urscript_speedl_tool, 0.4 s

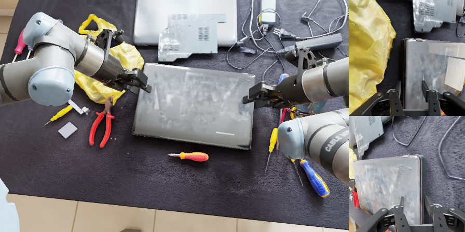R 193 668 250, -58 81 8, 80 58 -12, 46. L -125 668 295, 57 82 -9, 81 -58 -12, 46. Camera 702, -4 95 30, 100 4 0

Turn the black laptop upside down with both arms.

speedl(in_tool([-0.001, 0.001, 0.000, -0.01, -0.01, 0.00]), a=5) # right
rq_move(238) # right
speedl(in_tool([0.000, -0.002, 0.001, 0.00, 0.01, -0.02]), a=5) # left
rq_move(239) # left
